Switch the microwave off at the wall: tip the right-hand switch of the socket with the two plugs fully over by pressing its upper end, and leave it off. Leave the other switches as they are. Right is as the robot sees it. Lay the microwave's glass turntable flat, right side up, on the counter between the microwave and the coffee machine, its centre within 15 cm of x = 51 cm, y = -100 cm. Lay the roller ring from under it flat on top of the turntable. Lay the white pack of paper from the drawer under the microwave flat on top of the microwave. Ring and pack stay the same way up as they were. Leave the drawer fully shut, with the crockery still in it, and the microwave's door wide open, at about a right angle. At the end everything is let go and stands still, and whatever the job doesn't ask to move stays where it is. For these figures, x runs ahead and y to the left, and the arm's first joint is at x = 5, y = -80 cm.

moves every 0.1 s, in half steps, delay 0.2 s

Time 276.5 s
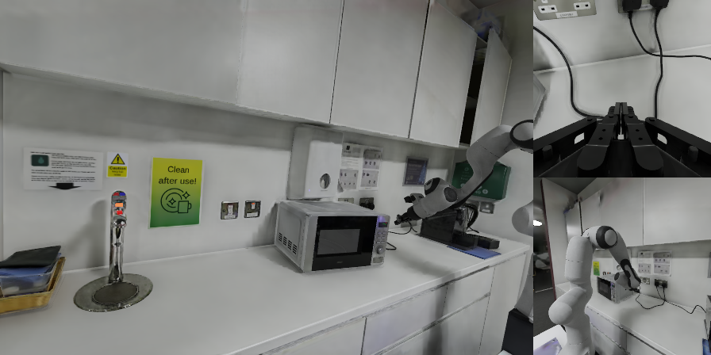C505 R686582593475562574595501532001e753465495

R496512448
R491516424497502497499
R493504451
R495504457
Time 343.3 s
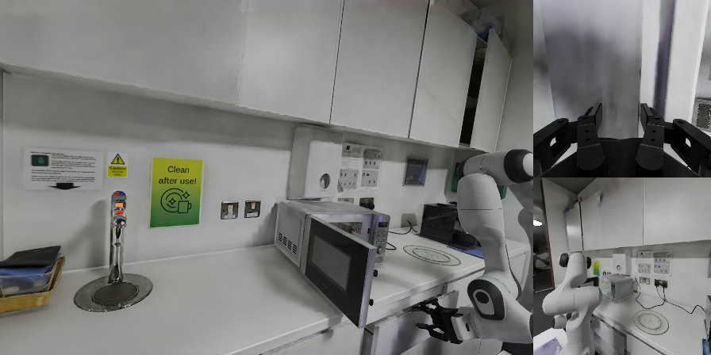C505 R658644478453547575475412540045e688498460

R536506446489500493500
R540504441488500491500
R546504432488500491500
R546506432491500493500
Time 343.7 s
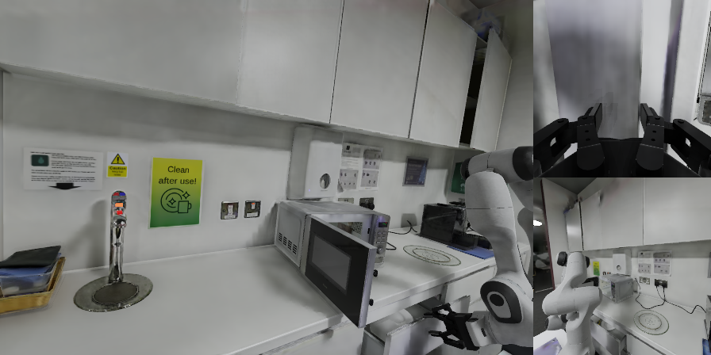C505 R663644468455553572472415545045e690496457

R541506438492500495500
R542506436494500496500
R544506435
R537506444
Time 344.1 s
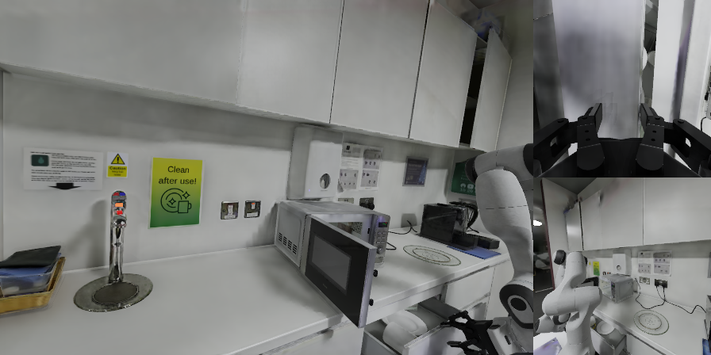C505 R671644456456558569469418549045e691495453

R533506452
R526506461
R523506468
R517506477
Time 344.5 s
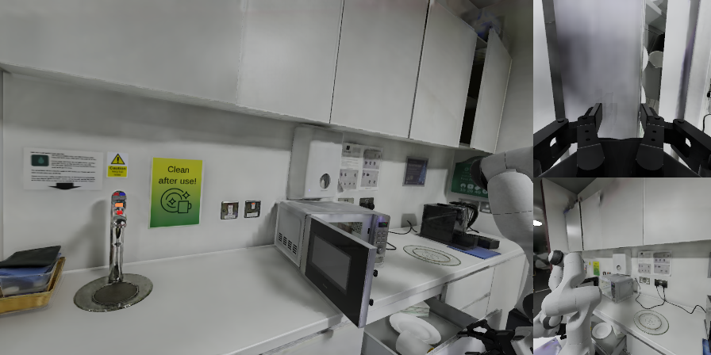C505 R678643446456558569469419549045e692496447

R517506477
R516506479
R516506479
R516506479
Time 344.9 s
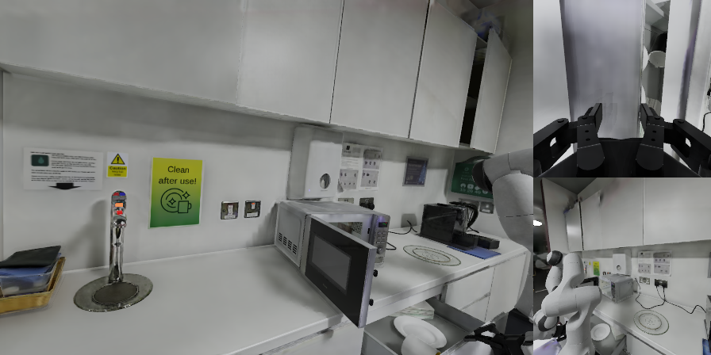C505 R680643442457558569469419549045e692497445

R512506485
R512506485
R512506485
R515506482
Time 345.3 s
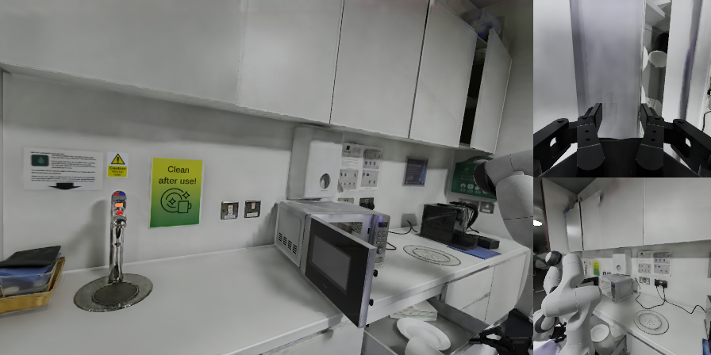C505 R682643439457558569469419549045e692498443

R513506484
R509506490
R505506496
R504506499
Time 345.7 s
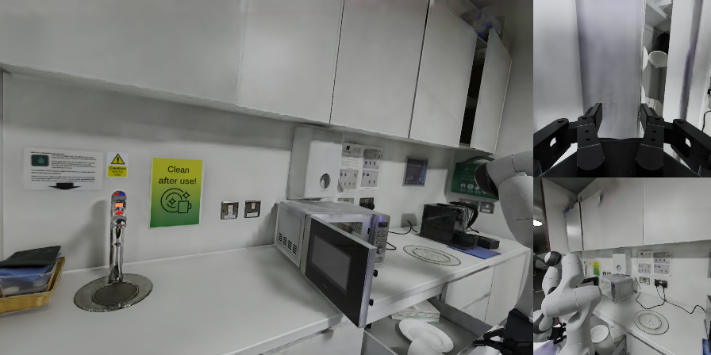C505 R683643437457558569469419549045e692498442

R504506499
R504506499
R504506499
R504506499
R504506499
R504506499
R504506499
R504506499
R504506499
R504506499
R506496493
R507486491
R513464489498502501500
R515448488499504503500
R510448511496516508479
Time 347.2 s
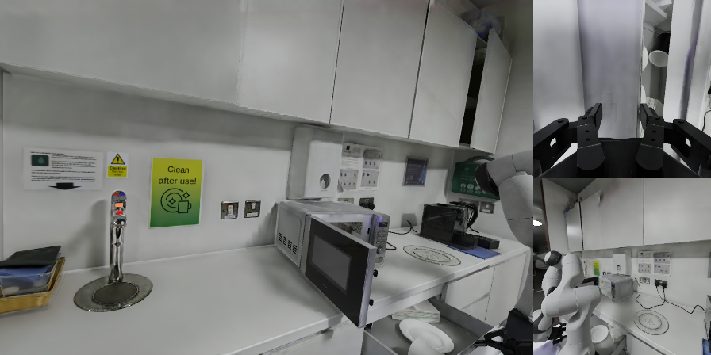C505 R683642436457559568469419550045e693497443

R507462530491526512479
R503472544490530512482
R507472542490530514492
R507470536489532517500
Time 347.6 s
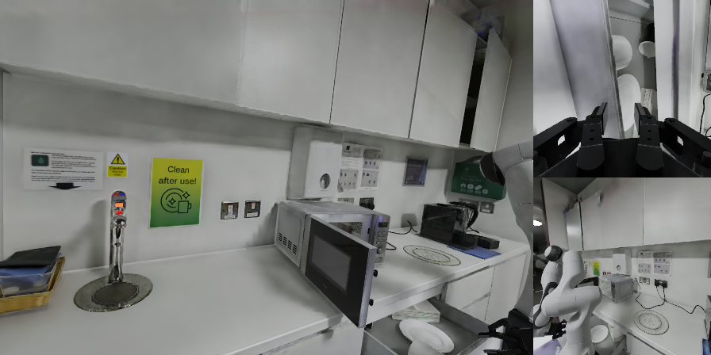C505 R685634438462560571482420557028e698489446

R507470536488532515500
R506472540488530515500
R507472542488530515500
R510478539491530516500
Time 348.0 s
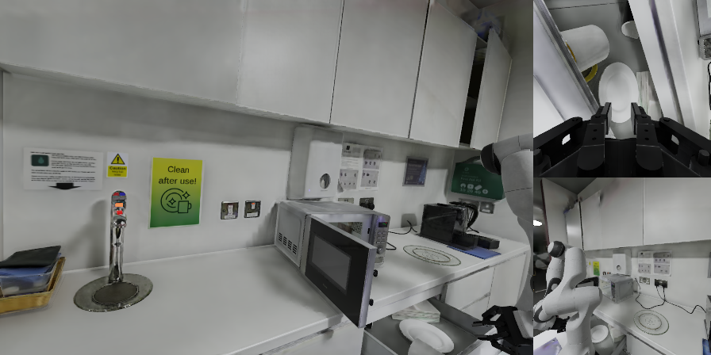C505 R685629446472562573506425566024e702482452

R510480539491532516500
R513488540494532517500
R513492542494532517500
R515498541494530519500
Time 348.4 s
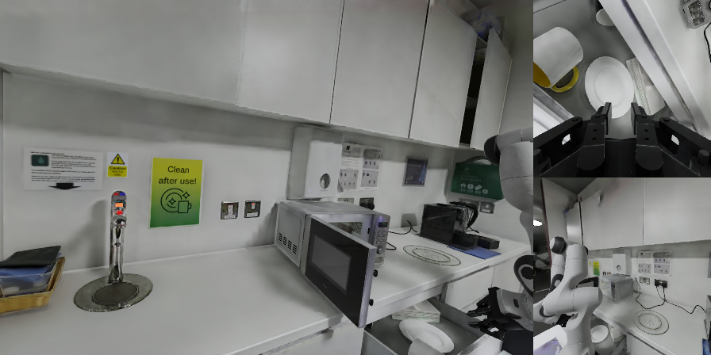C505 R686625454481565574530432567024e708476457

R515500541494530519500
R516504543496530518500
R516510543496532518500
R516514543498532518500
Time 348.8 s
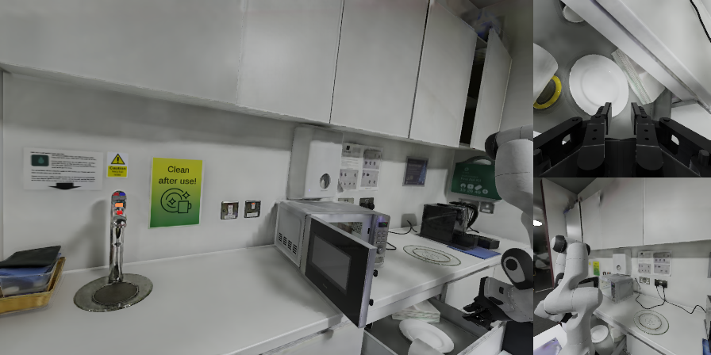C505 R688625461488566574551440561024e711474460

R518518544499530520500
R520520544499530520500
R520520542499530520500
R518518543499530520500
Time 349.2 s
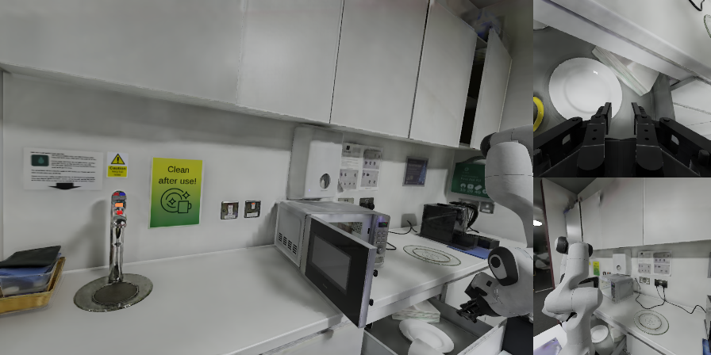C505 R691628471497566575575452546024e709475464

R516518543499530520500
R518518544499530520500
R518518543499530520500
R519520540499530520500
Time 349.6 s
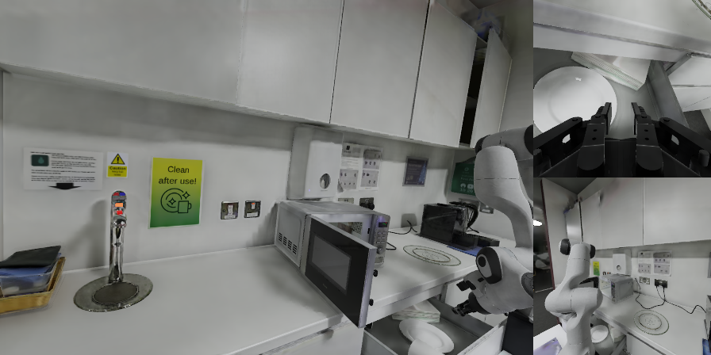C505 R694632480505567574589464527024e707477469

R520520542499530520500
R518518543497530520500
R518518543497530520500
R516516539498528518500
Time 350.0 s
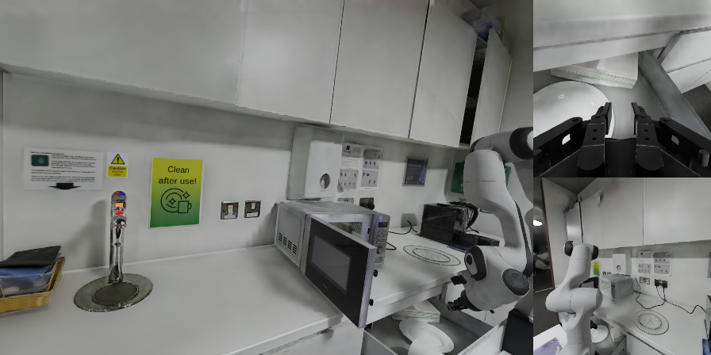C505 R698636488511569571598479506024e705479474

R514514533499524515500
R511512524500518511500
R505506513500510506500
R506506511500508506500
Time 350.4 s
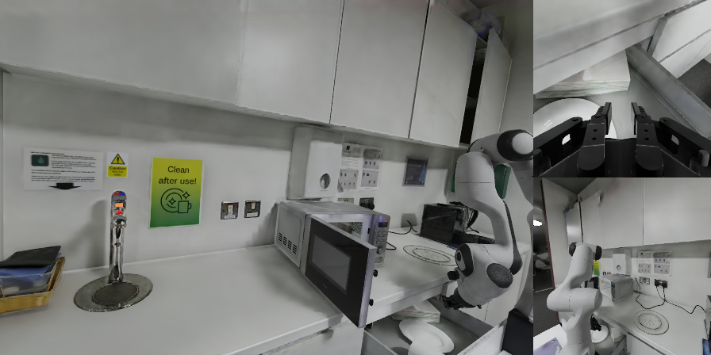C505 R701639496516572567599491487024e705480480

R504504511500508506500
R508506516500510506500
R507506514498510507500
R507506512498510507500
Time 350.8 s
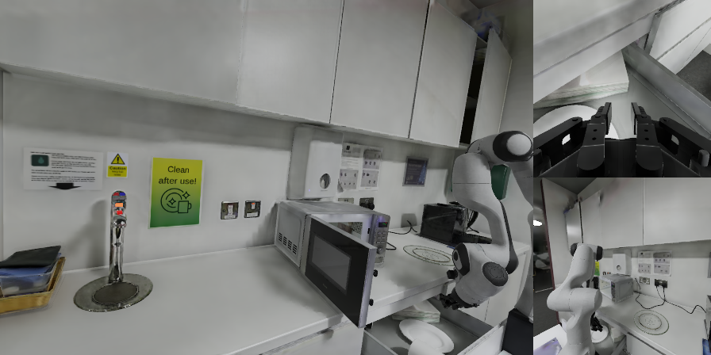C505 R702640498517573566598496480024e705481482

R507504512499510504500
R505502509501506502500
hold
hold
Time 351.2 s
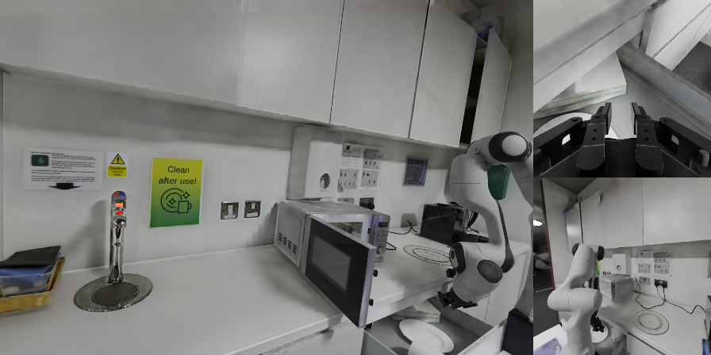C505 R703641501518574564596499473024e705481484

hold
hold
R515512524503494501476
R528524547506490500476
R539534560506490500479
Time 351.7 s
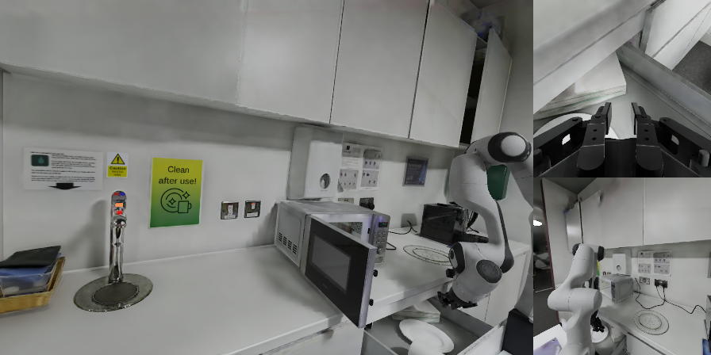C505 R703642502518574565596500474022e705482485

R534534558506490498488
R527528556506488500500
R531528557506488500500
R531532555506488500500
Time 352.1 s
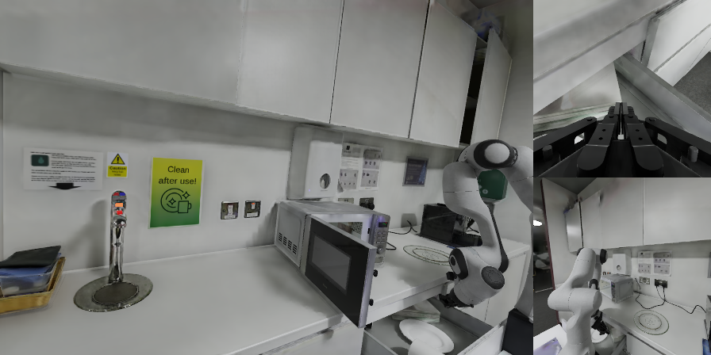C505 R710648513513571569598500481001e701488491

R529534557506488500500
R524532549504490501499e498542554
R512536532502494499499e502544557
R504540522502496499499
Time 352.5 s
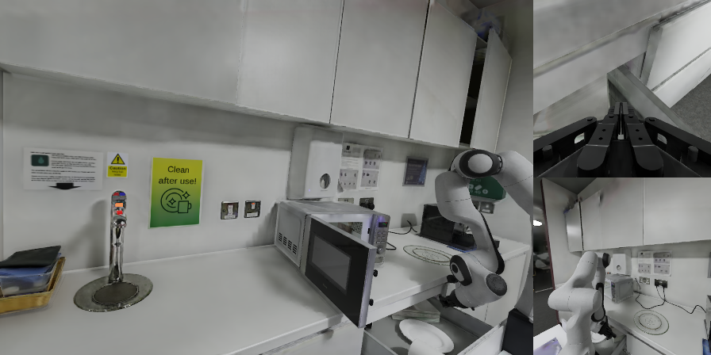C505 R716654524507568573600500490001e697496497

R492542514
R488538507e494542530
R480518499e508518527
R475504496500504500499
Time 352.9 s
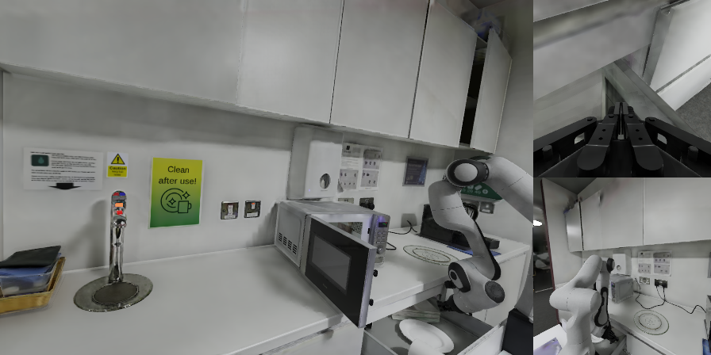C505 R717662528505567574600500493001e697505505

R470500488500510500499
R461502480500512500499
R464502473499514498499e499504504
R470502475499514498499e503506509
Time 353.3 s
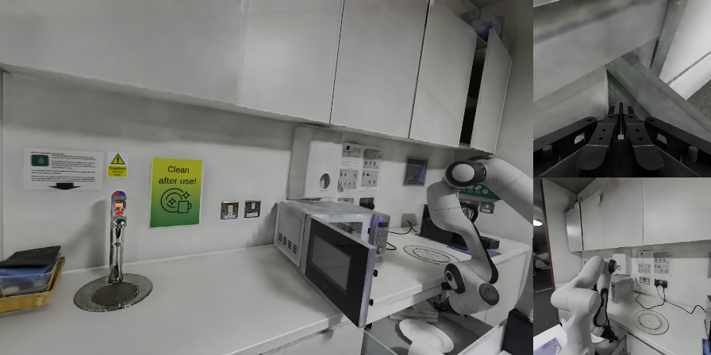C505 R713663527508566574599501488001e698507509

R472502481501516497499
R472502481502514499499
R468502476502514499499
R467502474501514497499
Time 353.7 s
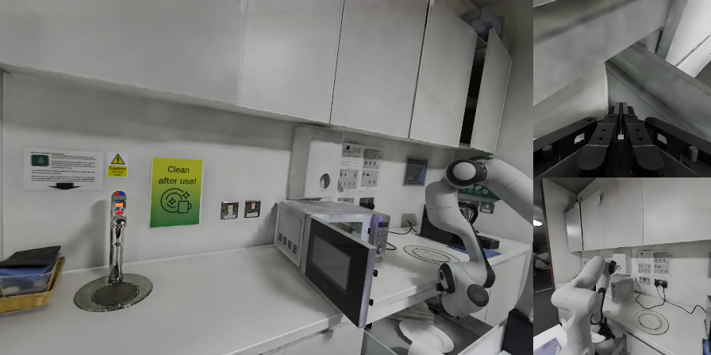C505 R707663523516566573598500478001e697507508

R486486484501506497499
R501468491500496500499
R509456488500488500539
R498456484502484499539
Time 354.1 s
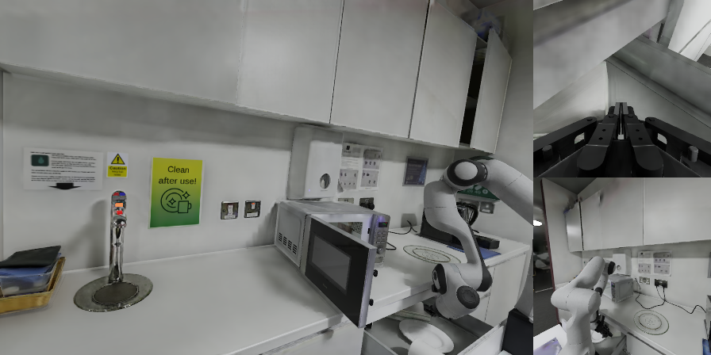C505 R702662518521565573596500472001e696507506

R480468475504478499536e501478480
R477472472508474499527e493488475
R489484481504484501518
R499492496502496499510
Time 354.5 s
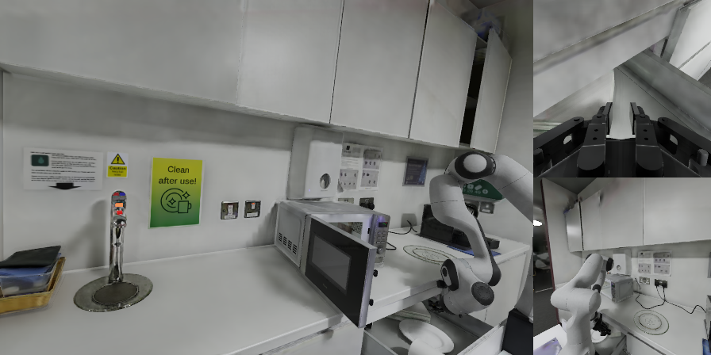C505 R700655514511564576599500485026e697500502

R500498506
R500498506
hold
hold
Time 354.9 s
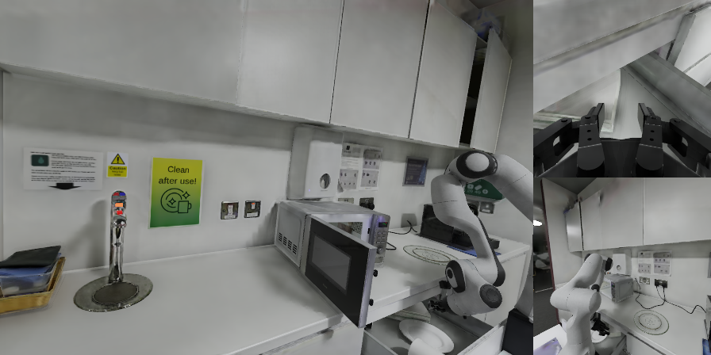C505 R700653513508563577599500490040e697500501

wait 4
R491502503503486501492
R480506509504474501492
R477508513507468502495
R480512514507470502500
R478510515507468502500
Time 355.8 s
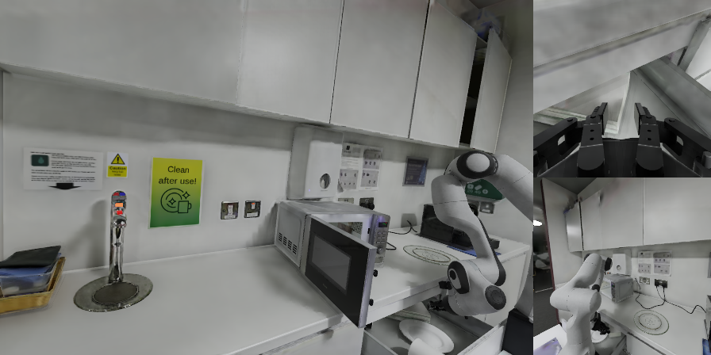C505 R697653514499561579600500502032e696500500

R478510515505468502500
R479512518505474502500
R480514522505480502500
R487512516503488501500
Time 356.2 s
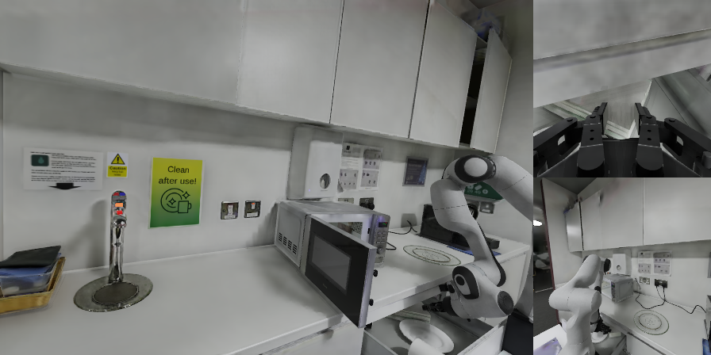C505 R692655517481558579597500524032e693503498

R490512512503494501500e498516513
R491508512503496501500e499516515
R490512514503496501500
R492512514503496501500
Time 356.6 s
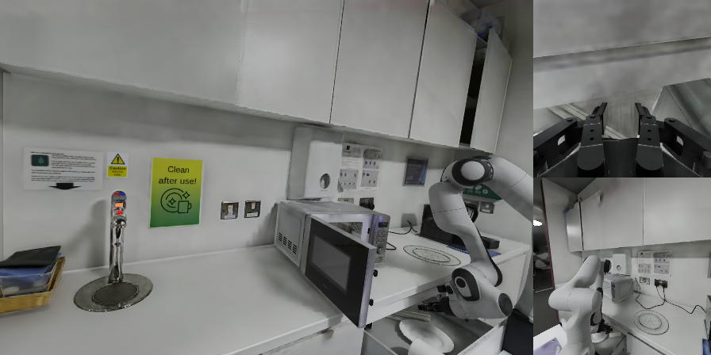C505 R690656520475556579595500531032e692505498

R491508512
R495510504
R498510501
R498512501
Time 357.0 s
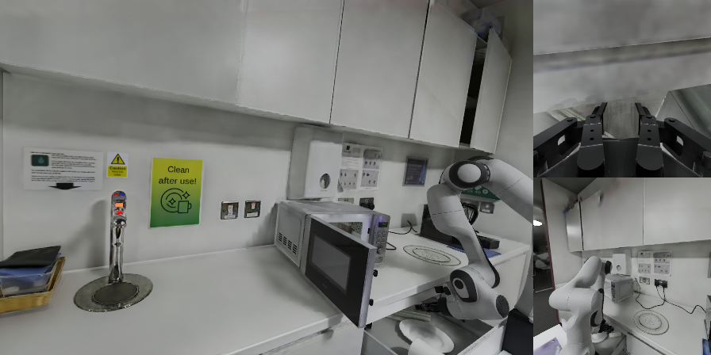C505 R688658522473554580595499533032e692508500

R498512501
R498510501
R498508501e502510510
R498506501e502506510
